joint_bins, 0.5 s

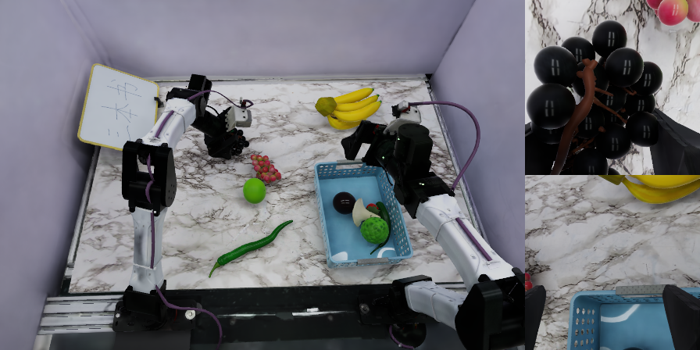R joints 10 66 46 -2 -3 20, 368 -221 210, 90 20 -38, 7 -94 -34, 89. L joints -12 134 116 -59 38 67, 466 128 60, 4 -63 -78, -99 -10 3, 66. Camera -145 47 964, 49 -2 -87, -3 -100 0

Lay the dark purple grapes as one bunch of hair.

128 128 128 128 128 128 255 127 133 124 138 128 125 71
